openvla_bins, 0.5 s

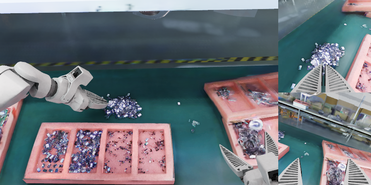R 303 144 708, -2 -45 89, 94 -32 -14, 119. L -133 41 933, 54 23 81, 55 63 -55, 7. Camera 796, -1 -66 -75

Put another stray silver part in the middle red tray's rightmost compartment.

128 128 128 128 128 128 252 167 143 104 128 134 134 0
